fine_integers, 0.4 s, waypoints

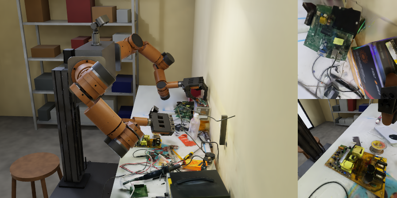R 319 -16 129, -38 70 -60, -81 6 58, 68, tips -95 -69 153, -115 -139 155, -92 -160 153, -37 -90 43, -19 -109 35. L 599 275 212, 28 -11 -95, 86 47 20, 39, tips -96 77 146, -96 117 153, -72 133 149, -37 90 42, -18 109 35. Camera 435 -1776 951, -10 93 -34, 99 11 0
31920,-1576,12899,-15923,21947,13363,6754,-9480,-6941,15289,-11484,-13922,15495,-9224,-16014,15263,-3692,-9020,4307,-1871,-10890,3522,59855,27544,21178,14739,24246,778,3919,-9608,7722,14602,-9633,11711,15276,-7173,13311,14912,-3705,9048,4194,-1835,10895,3485

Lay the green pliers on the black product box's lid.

31921,-1579,12896,-15921,21947,13374,6655,-9446,-7013,15226,-11541,-13998,15514,-9226,-16016,15263,-3696,-9030,4316,-1910,-10919,3456,58993,27515,21044,15048,25206,-182,4090,-9604,7663,14661,-9917,12026,15201,-7495,13706,14854,-3709,9063,4215,-1872,10926,3432
